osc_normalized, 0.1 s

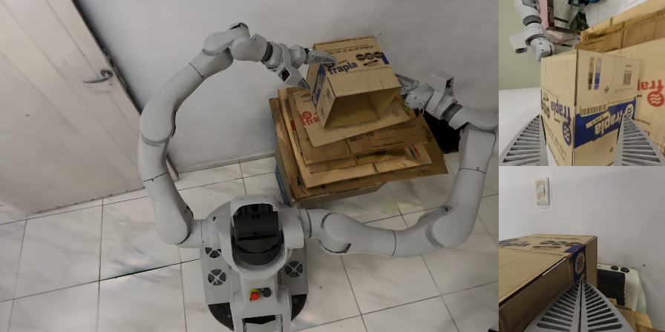R 503 -543 1012, 88 43 -21, 44 -90 0, 0. L 494 -274 1053, 12 -83 -54, -9 53 -84, 120. Camera -195 30 1735, 46 -3 -89, -8 -100 -1

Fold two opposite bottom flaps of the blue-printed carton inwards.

[-0.006, -0.008, -0.011, -0.001, 0.005, -0.004, 1.00, -0.004, 0.016, -0.006, 0.000, 0.000, 0.000, -1.00]
